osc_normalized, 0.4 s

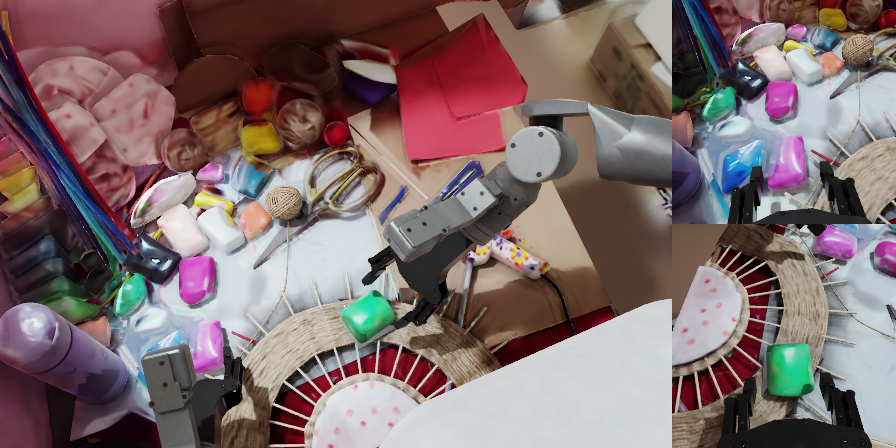R 303 -55 59, -17 72 -67, 97 23 0, 61. L 311 180 56, 80 -17 -57, -16 -98 6, 55. Camera 116 85 832, 36 -14 -92, -36 -93 0

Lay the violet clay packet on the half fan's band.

[0.004, -0.019, 0.079, 0.000, 0.000, 0.000, -0.66, -0.005, -0.001, -0.001, 0.000, 0.000, 0.000, -0.51]
